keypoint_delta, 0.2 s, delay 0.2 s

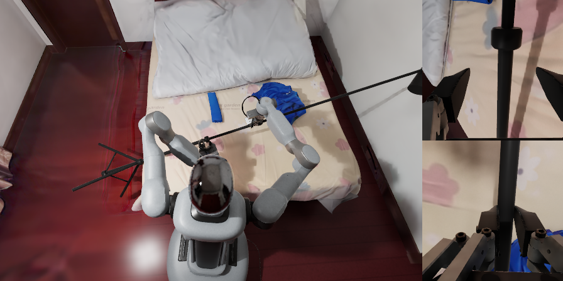R 298 1254 810, -1 97 24, -31 -23 92, 17. L -35 1282 674, -3 62 78, 35 74 -57, 70. Camera 1457, 1 88 48, 100 -1 0

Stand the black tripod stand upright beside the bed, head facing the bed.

R502481503499494523510501491 L500500500499497503502503497
